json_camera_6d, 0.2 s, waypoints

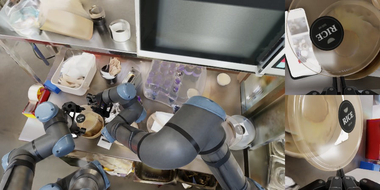R -282 45 1050, -72 21 67, -68 -45 -59, 0. L -316 190 973, 8 43 90, 98 13 -15, 8. Camera 1040, 0 -45 -89
{"right": {"position": [-0.282, 0.045, 1.050], "rotation": [-0.177, 0.871, -0.458, -0.676, -0.446, -0.587], "gripper": 0.000}, "left": {"position": [-0.316, 0.190, 0.973], "rotation": [0.183, -0.893, 0.411, 0.980, 0.131, -0.151], "gripper": 0.008}}

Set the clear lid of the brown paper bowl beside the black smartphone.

{"right": {"position": [-0.324, 0.048, 1.047], "rotation": [-0.101, 0.880, -0.463, -0.677, -0.402, -0.616], "gripper": 0.000}, "left": {"position": [-0.347, 0.188, 0.970], "rotation": [0.116, -0.903, 0.415, 0.991, 0.075, -0.113], "gripper": 0.008}}
